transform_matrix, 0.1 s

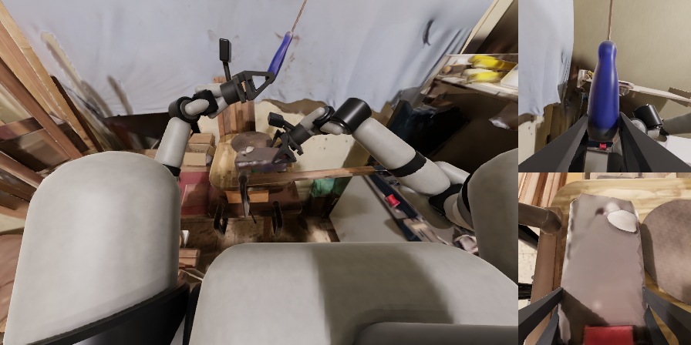R 456 11 276, -2 70 -72, 100 3 0, 73. L 521 28 492, 5 -95 31, -98 1 19, 31. Base. Camera 62 60 585, 71 0 -71, -1 -100 0
right matrix: -0.019 1.000 -0.023 0.456 0.716 0.030 0.698 0.011 0.698 -0.003 -0.716 0.276; gripper: 0.073
left matrix: 0.187 -0.981 0.049 0.521 0.318 0.014 -0.948 0.028 0.929 0.193 0.315 0.492; gripper: 0.031
base: 0.000 0.000 0.000

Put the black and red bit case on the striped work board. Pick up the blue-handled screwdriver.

right matrix: -0.001 1.000 -0.018 0.459 0.715 0.013 0.699 0.009 0.699 -0.012 -0.715 0.271; gripper: 0.032
left matrix: 0.190 -0.981 0.032 0.519 0.325 0.032 -0.945 0.022 0.927 0.190 0.325 0.494; gripper: 0.000
base: 0.000 0.000 -0.001
